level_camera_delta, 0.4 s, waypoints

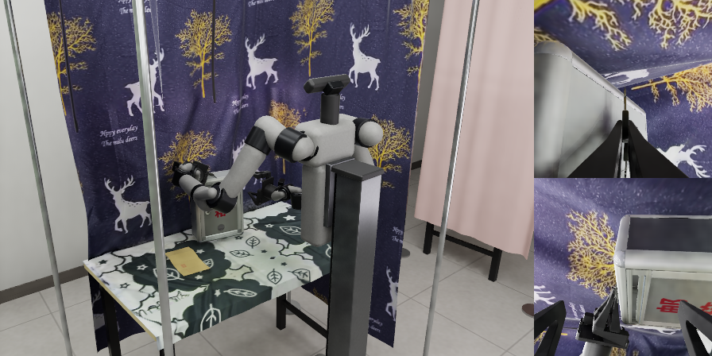R -65 691 1830, -76 -11 64, -8 99 7, 89. L -258 657 1854, 23 25 94, 33 -93 17, 4. Camera 959, 0 34 94, 100 0 0

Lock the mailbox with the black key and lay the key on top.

R500500499499500500501 L499497497499510530515
